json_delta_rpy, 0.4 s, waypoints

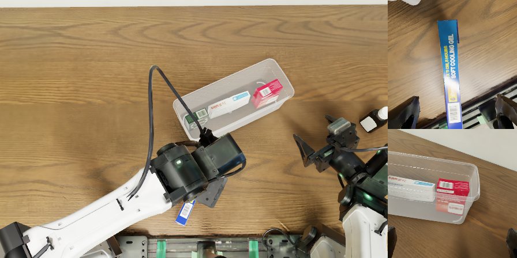R 277 -255 160, 83 47 -30, 51 -85 10, 88. L 148 21 183, 14 -12 -98, -48 -88 4, 61. Camera 25 34 900, 32 0 -95, -1 -100 0

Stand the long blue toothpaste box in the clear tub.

{"right": {"rotation": {"roll": 0.0, "pitch": 0.0, "yaw": 0.1}}, "left": {"position": {"x": -17.6, "y": 18.5, "z": -9.3}, "rotation": {"roll": 2.8, "pitch": -0.1, "yaw": 2.5}, "grip": 0.66}}
